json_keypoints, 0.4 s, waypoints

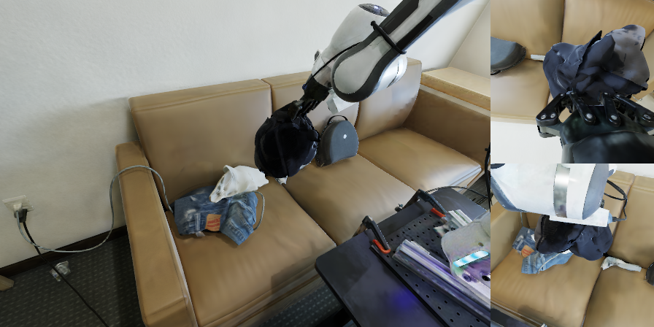R 537 137 454, 34 9 -93, -22 98 1, 48. Camera 43 607 835, 64 -38 -67, -46 -89 6
{"arm": {"points": [495.4, 126.6, 565.9, 544.3, 103.8, 453.3, 529.2, 170.6, 454.1]}}

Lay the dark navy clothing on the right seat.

{"arm": {"points": [471.7, -26.5, 542.3, 506.4, -42.2, 427.6, 508.5, -13.7, 427.9]}}
